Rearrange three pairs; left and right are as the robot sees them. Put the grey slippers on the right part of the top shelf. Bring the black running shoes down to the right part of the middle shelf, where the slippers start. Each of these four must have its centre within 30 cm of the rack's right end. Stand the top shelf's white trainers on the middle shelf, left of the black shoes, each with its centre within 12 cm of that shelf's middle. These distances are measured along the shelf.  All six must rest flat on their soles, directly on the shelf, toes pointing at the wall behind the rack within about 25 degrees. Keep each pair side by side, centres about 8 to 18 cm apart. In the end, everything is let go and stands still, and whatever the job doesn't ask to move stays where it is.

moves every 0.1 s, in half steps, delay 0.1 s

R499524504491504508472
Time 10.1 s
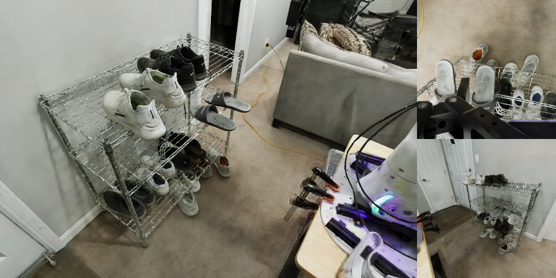C544 R566559428511598514454518413088e651489342

R497548510482508518472
R493574515471512527475
R494590521465514531486
R493596525462514535500
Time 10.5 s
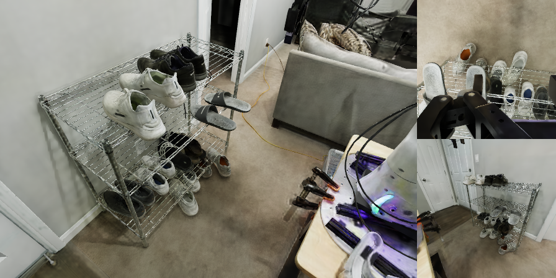C544 R566566428504600505448506415062e651489343

R493596525464516535500
R492566519475510526500
R492564519476510524500
R488568517475512528500
